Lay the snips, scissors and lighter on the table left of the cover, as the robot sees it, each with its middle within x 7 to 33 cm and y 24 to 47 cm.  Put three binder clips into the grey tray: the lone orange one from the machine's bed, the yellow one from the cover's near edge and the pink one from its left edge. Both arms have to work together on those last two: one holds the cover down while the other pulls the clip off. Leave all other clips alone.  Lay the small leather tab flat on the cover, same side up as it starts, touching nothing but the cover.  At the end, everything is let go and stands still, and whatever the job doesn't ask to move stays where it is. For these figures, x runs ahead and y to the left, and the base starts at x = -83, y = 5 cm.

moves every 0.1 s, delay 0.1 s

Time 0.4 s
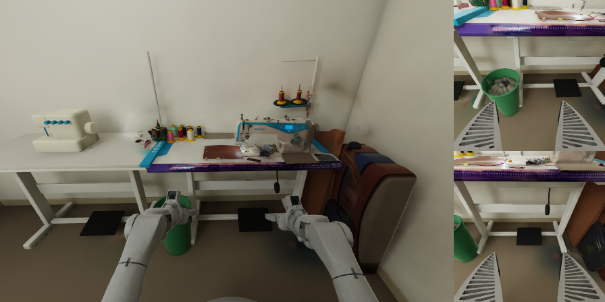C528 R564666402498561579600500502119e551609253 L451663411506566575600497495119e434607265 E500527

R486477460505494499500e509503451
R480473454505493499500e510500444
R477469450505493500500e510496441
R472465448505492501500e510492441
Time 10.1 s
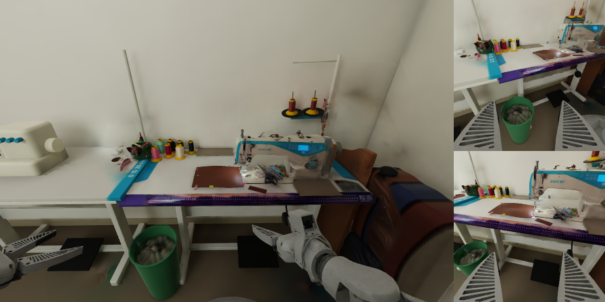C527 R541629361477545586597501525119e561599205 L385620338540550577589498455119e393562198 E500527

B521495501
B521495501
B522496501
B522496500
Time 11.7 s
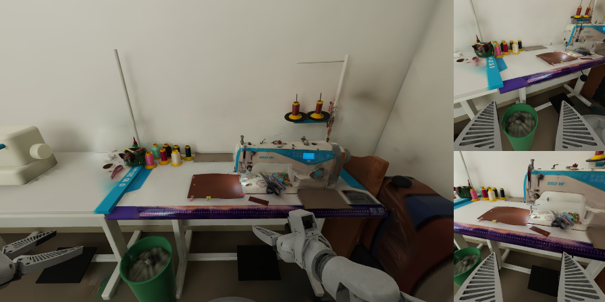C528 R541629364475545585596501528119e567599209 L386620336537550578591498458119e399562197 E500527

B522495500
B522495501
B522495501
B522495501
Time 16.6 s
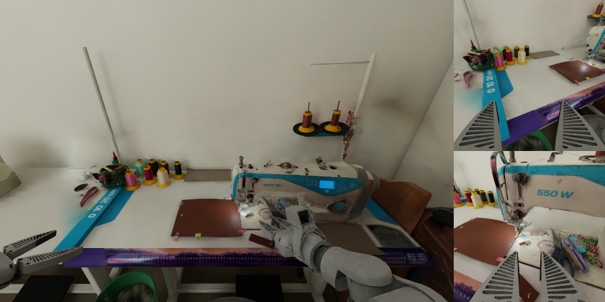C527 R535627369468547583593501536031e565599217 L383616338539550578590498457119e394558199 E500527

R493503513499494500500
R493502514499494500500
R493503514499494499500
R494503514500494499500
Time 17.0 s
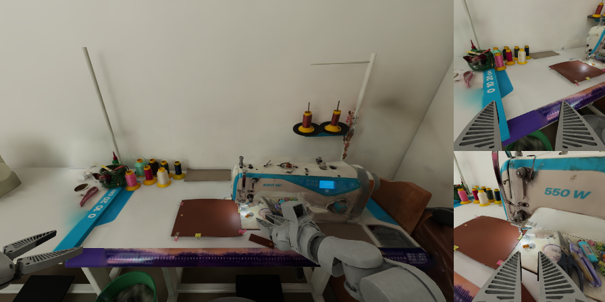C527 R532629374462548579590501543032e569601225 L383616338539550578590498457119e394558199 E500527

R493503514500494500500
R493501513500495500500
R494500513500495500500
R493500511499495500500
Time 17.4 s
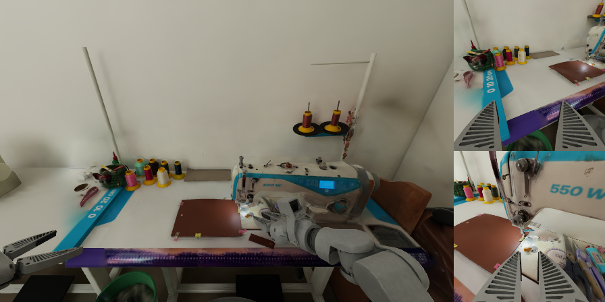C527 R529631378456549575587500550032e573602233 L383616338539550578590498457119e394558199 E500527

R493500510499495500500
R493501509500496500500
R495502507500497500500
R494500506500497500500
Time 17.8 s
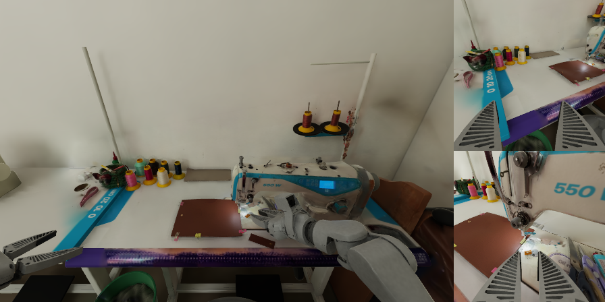C527 R528632382453550573584500554032e575603239 L383616338539550578590498457119e394558199 E500527

R494499506500497500500
R494499506500497500500
R495499505500497501500
R495498505500497501500
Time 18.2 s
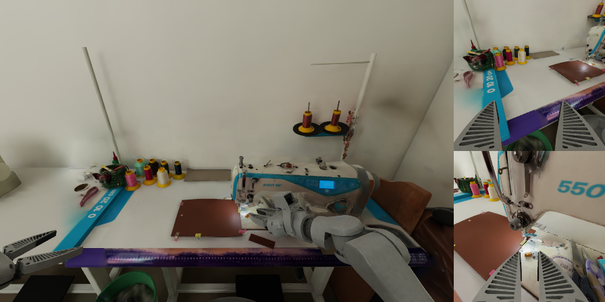C527 R526633384450550571582501557032e576603242 L383616338539550578590498457119e394558199 E500527

R496499505
R496498505500498500500
R495499504500497500500
R495499504
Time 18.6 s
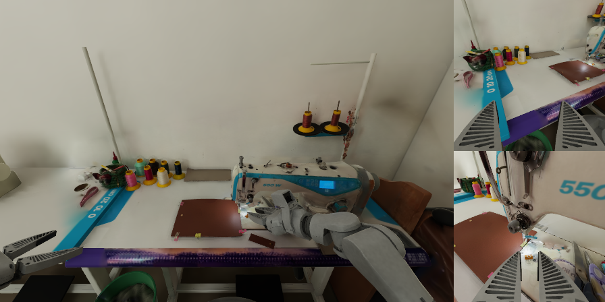C527 R525633386449551569581501559032e577603245 L383616338539550578590498457119e394558199 E500527

R495499504500497500500
R495499505
R496499505500498501500
R495498504500497501500
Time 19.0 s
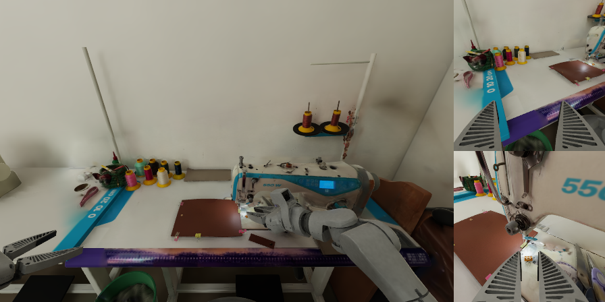C527 R524634387447551568579501561032e578602248 L383616338539550578590498457119e394558199 E500527

R495498504
R496498504
R496498502
R497498501
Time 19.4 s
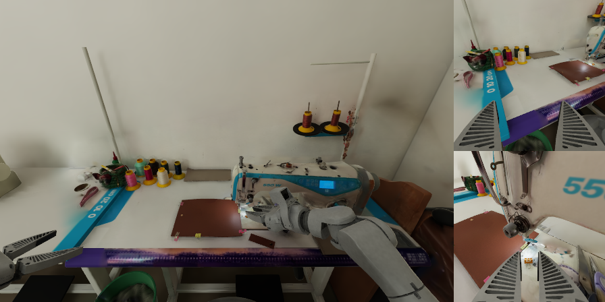C527 R523634388446551567578501562032e578602249 L383616338539550578590498457119e394558199 E500527

R497498500
R498498500
R498498500
R498498500
R498499500
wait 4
R498505503500499500500
R496510505
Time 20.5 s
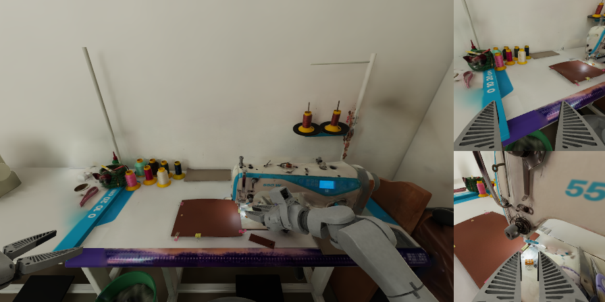C527 R522634389445551566577501563032e578602250 L383616338539550578590498457119e394558199 E500527

R498508504
R500507504
R500509505500499499500
R501509505
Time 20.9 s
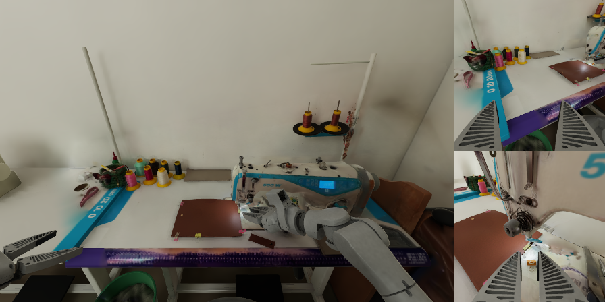C527 R520638390444551565577502564032e578602251 L383616338539550578590498457119e394558199 E500527

R502507505
R502506503
R502506502
R502504502
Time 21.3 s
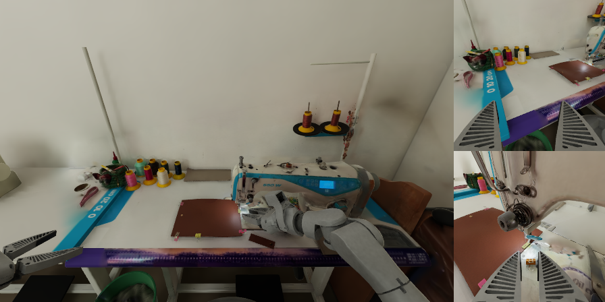C527 R520640391444551565576502565032e578602252 L383616338539550578590498457119e394558199 E500527

R502502501
R502500501500501499468
R502500501501501499468
R503502501500501499486
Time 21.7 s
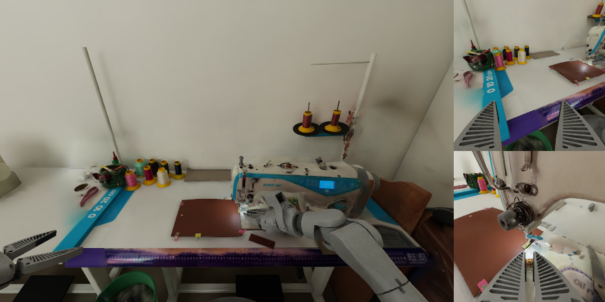C527 R520640391444551565576501565013e578602251 L383616338539550578590498457119e394558199 E500527

R503502501500500499488
R502502500500500500488
R502502500500500500488
R503496498
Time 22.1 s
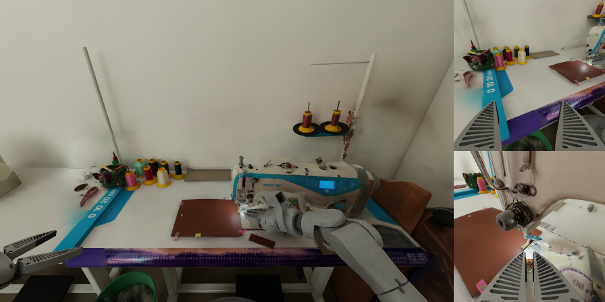C527 R520640391444551566576501565013e578602251 L383616338539550578590498457119e394558199 E500527

R505490496
R504489496
R503493494
R504496492
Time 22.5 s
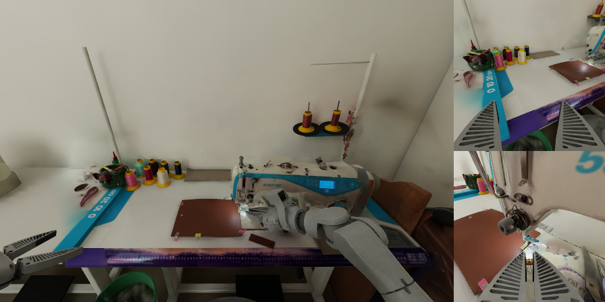C527 R522637390444551566577500564013e579602251 L383616338539550578590498457119e394558199 E500527

R505498491
R504499491
R504498492
R503498493
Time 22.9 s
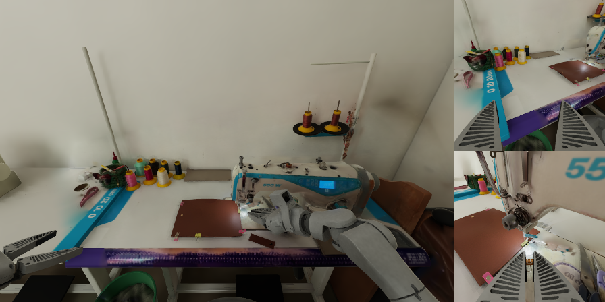C527 R524636387444551566577500564013e580602248 L383616338539550578590498457119e394558199 E500527

R502499495
R501499495
R502498495
R502498495
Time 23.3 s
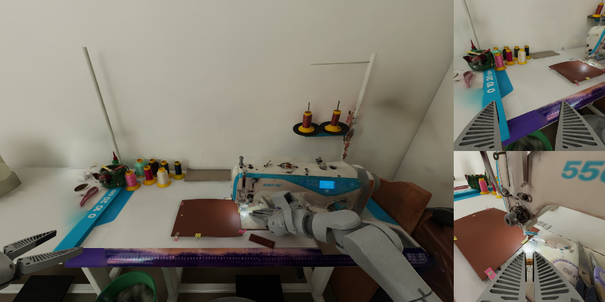C527 R525636386445551566577500564013e581602247 L383616338539550578590498457119e394558199 E500527

R502498495
R502498495
R502498495
R502498495
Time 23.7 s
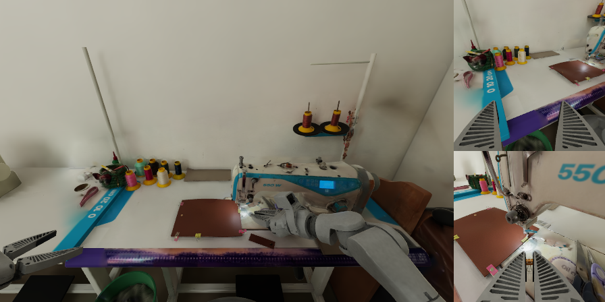C527 R527636385445551566577501564013e582601245 L383616338539550578590498457119e394558199 E500527

R501498495
R501498495
R502498495
R502498495
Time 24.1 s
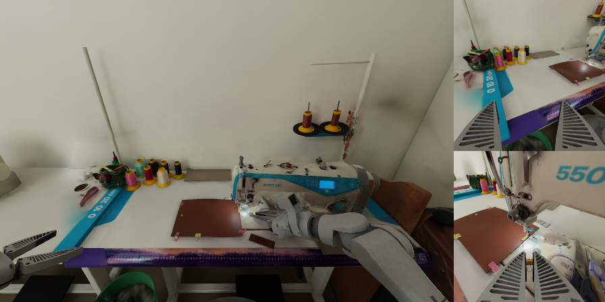C527 R528635383445551566577501564013e582601244 L383616338539550578590498457119e394558199 E500527

R501498495
R500498497
R499498499
R499498499
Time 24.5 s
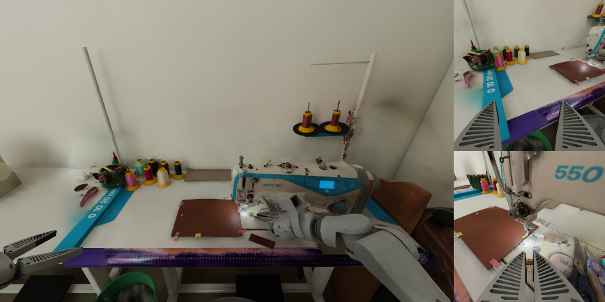C527 R528635382444551565577501564013e583601243 L383616338539550578590498457119e394558199 E500527

R499498499
R499498500
R499498500
R499498500
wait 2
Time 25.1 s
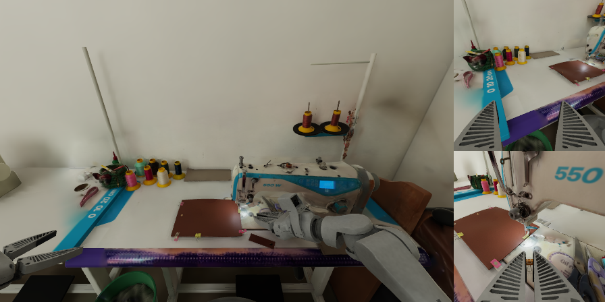C527 R528635382444551565576501564013e583601242 L383616338539550578590498457119e394558199 E500527

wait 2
R506499498500501500490
R512498497500502500490
R513499495500502500490
R513500494499502500490
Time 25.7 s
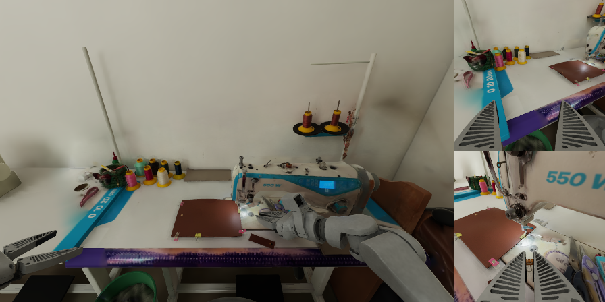C527 R532634381446551567578501563013e584601241 L383616338539550578590498457119e394558199 E500527

R513500493499502500490
R514501493499503499490
R513502493
R514502494499503500490
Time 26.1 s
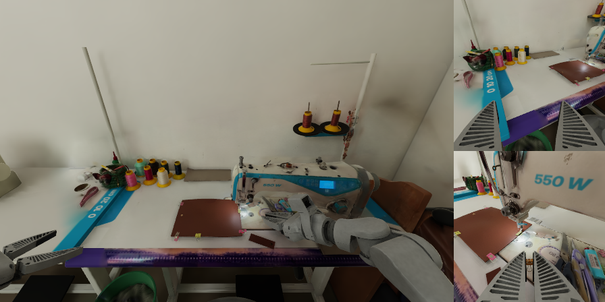C527 R537633379448551568580500560013e584600238 L383616338539550578590498457119e394558199 E500527

R509502495
R508502495
R512501495500502500490
R514500495
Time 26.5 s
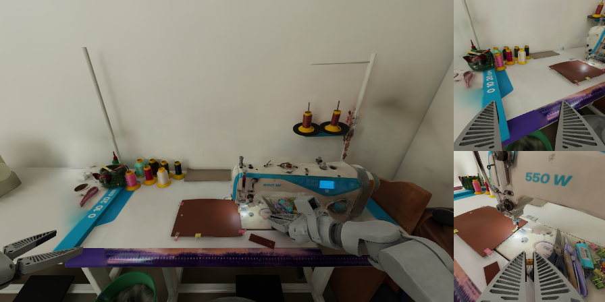C527 R542633378450551570581501558013e585600235 L383616338539550578590498457119e394558199 E500527

R513500494500502500490
R513499494500503500490
R512500494
R513500495499503500490
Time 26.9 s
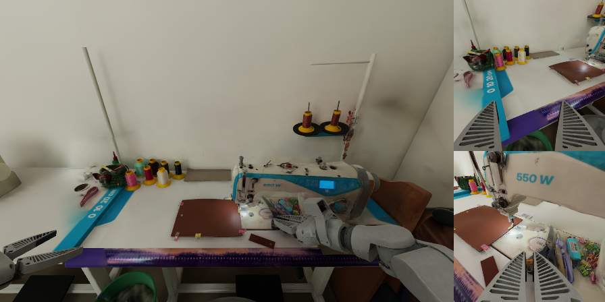C527 R549632375452551572583500555013e586599231 L383616338539550578590498457119e394558199 E500527

R514500495
R509501496
R508502495500502500490
R511501495
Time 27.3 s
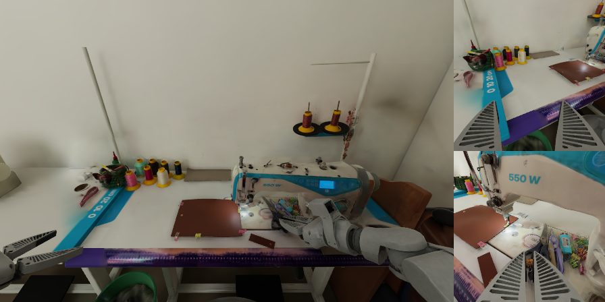C527 R552632374453551572584501554013e586598229 L383616338539550578590498457119e394558199 E500527

R515500496500503500490
R514500496
R513500495499502501490
R513500495499503500490
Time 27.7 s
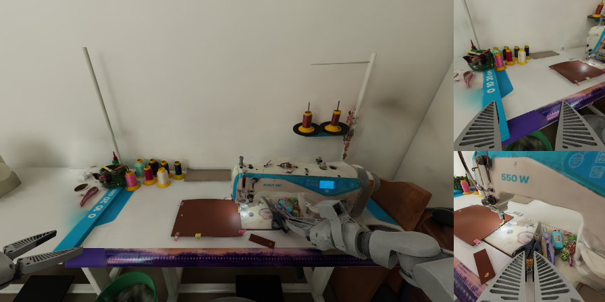C527 R558631373456551574586501551013e586597226 L383616338539550578590498457119e394558199 E500527

R514501495
R515502495500503500490
R509502496
R508502497
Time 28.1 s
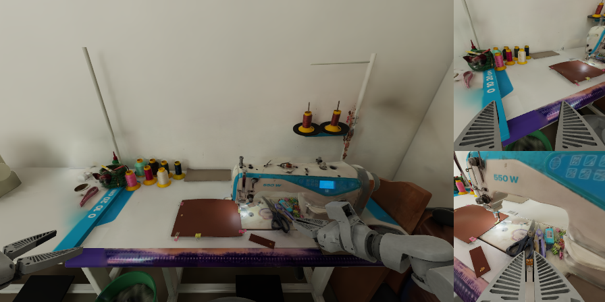C527 R563631371458551575588500548013e586597224 L383616338539550578590498457119e394558199 E500527

R512500497499502500490
R515501496499503500490
R514502496499503500490
R514502496499503501490
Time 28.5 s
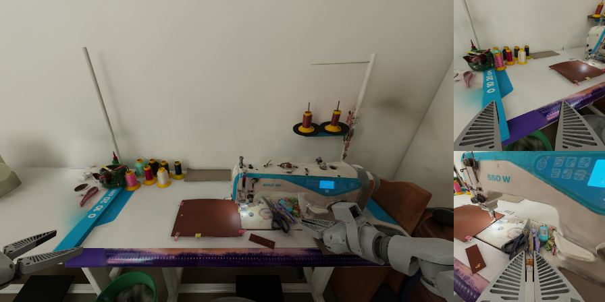C527 R569630370461551576589500546013e586596222 L383616338539550578590498457119e394558199 E500527

R514501496
R515502496500502500490
R515501496500503500490
R509502497
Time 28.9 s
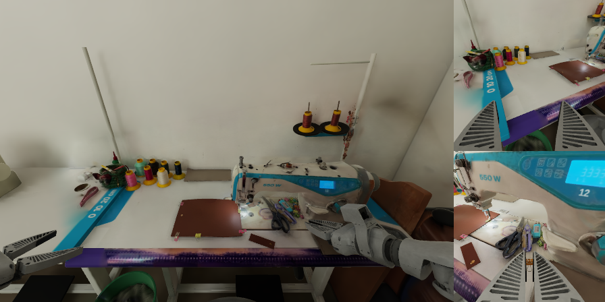C527 R575630369463551578590500543013e586596221 L383616338539550578590498457119e394558199 E500527

R508502498
R512501498500502500490
R515501498500503500490
R515502497
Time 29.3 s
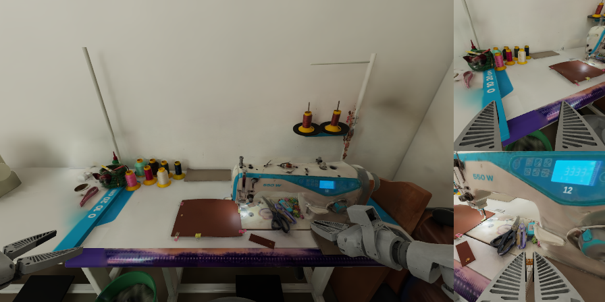C527 R579630368465551579591500541013e586595220 L383616338539550578590498457119e394558199 E500527

R515502497499503500490
R515502497499503500490
R515502497499503500490
R516503497499503501490
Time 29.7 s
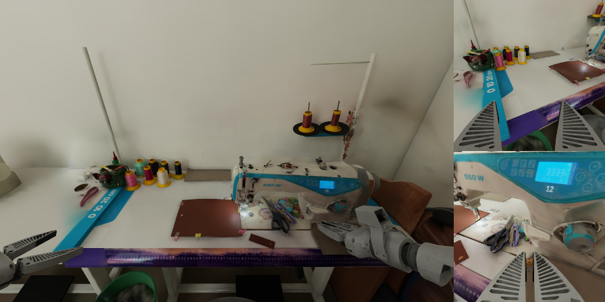C527 R585630367468551580593500537013e586595219 L383616338539550578590498457119e394558199 E500527

R509502498
R509502498500502500490
R512502498
R516503498500503500490
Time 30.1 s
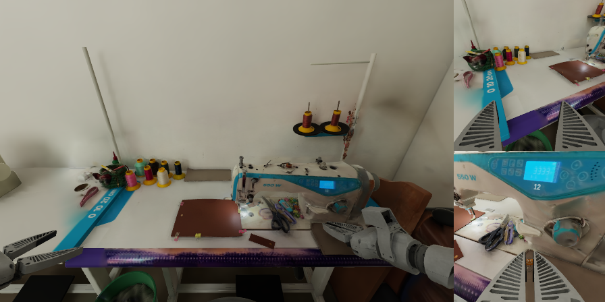C527 R590630367469551580594500535013e586595219 L383616338539550578590498457119e394558199 E500527

R516503499499503500490
R516502499499503500490
R516502499
R515502499500503501490
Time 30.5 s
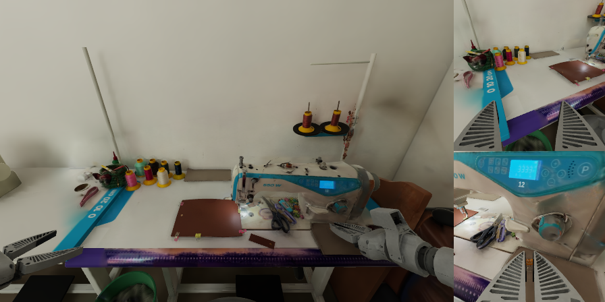C527 R596630366472551581595501532013e587594218 L383616338539550578590498457119e394558199 E500527

R515501499500503500490
R510500500
R511501500500502500490
R513501499
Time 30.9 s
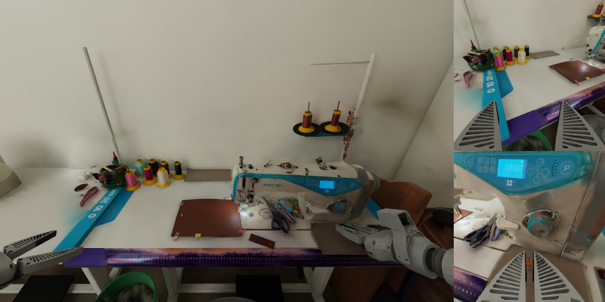C527 R601630366475551582596500529013e587594219 L383616338539550578590498457119e394558199 E500527

R515501499500503501490
R515501499
R515501500500503500490
R515500500
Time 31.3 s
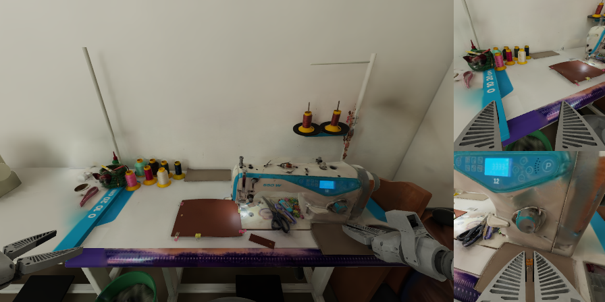C527 R606631365477551583596501526013e587594219 L383616338539550578590498457119e394558199 E500527

R516500500500503500490
R516500500500503500490
R510500501
R511501500500502500490
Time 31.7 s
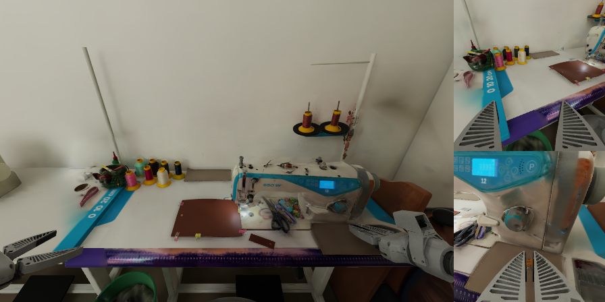C527 R612631365480551583597500524013e588594219 L383616338539550578590498457119e394558199 E500527

R513501500500503500490
R515500500
R516500500500503501490
R516500500
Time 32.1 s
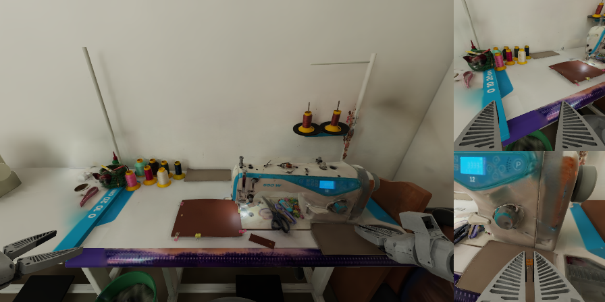C527 R618631364482551584598501520013e588594220 L383616338539550578590498457119e394558199 E500527

R515500500500503500490
R515500500
R516500500500503500490
R511501501
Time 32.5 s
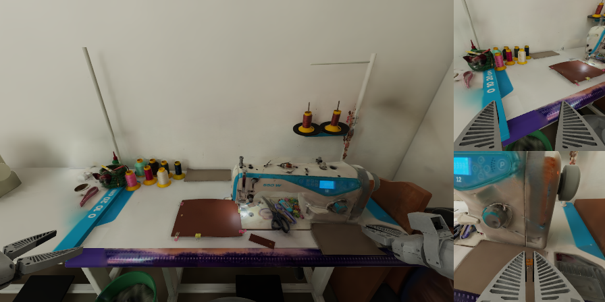C527 R624631364485551584599501517013e589594220 L383616338539550578590498457119e394558199 E500527

R510500501
R513500500500502500490
R515499500500503500490
R515500500500503500490
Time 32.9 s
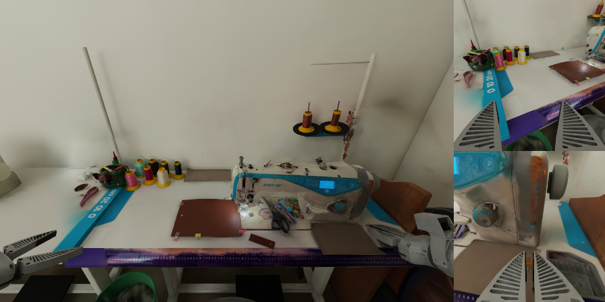C527 R628631364487551585599501515013e590594221 L383616338539550578590498457119e394558199 E500527

R517501500500503500490
R517501500500503500490
R517500500500503500490
R516500500500503500490
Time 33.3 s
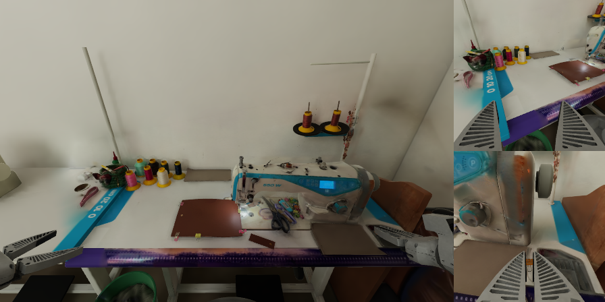C527 R634631363490552585599501511013e591594222 L383616338539550578590498457119e394558199 E500527

R510500501
R510500501
R513499501500502500490
R515499500501503500490
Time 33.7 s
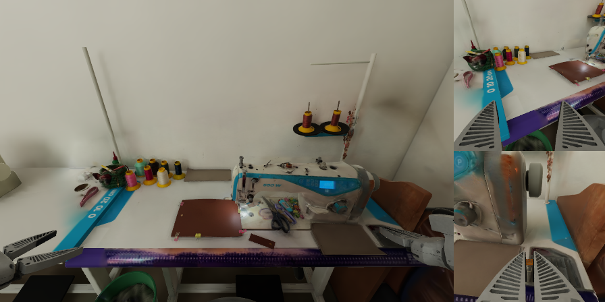C527 R639631363492552585600501509013e592594223 L383616338539550578590498457119e394558199 E500527

R516500500500503500490
R517501500500503500490
R517500500500503500490
R512500500
